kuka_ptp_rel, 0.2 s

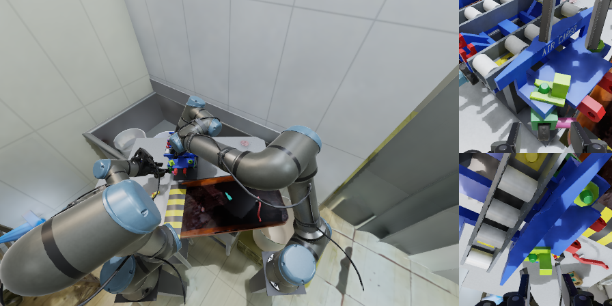R joints -45 -119 -80 -62 121 106, 505 200 216, -27 44 -86, -85 -52 0, 34. L joints -52 -82 -142 -37 47 78, 470 262 150, 50 -50 -70, -70 -71 0, 51. Camera -92 -51 951, 63 -4 -77, -4 -100 2

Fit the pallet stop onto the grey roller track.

R: GRIP(33.9)
L: PTP_REL {A1 0.04, A2 0.03, A3 -0.02, A4 -0.09, A5 -0.02, A6 -0.15}
L: GRIP(51.3)
